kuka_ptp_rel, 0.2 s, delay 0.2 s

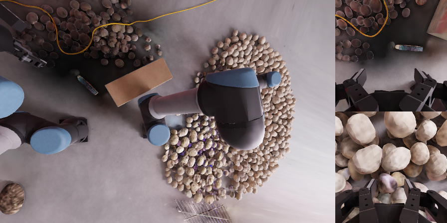R joints -256 -64 102 -128 -90 5, 278 -774 64, 0 0 -100, -99 -17 0, 50. L joints -205 -117 116 -89 -91 16, 324 226 309, 0 -1 -100, -66 -75 1, 85. Camera 153 -123 854, -5 -23 -97, 0 -97 23

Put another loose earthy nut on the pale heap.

R: PTP_REL {A1 0.94, A2 -2.59, A3 -0.99, A4 3.58, A5 0.00, A6 0.94}
R: GRIP(49.9)
L: GRIP(85.0)
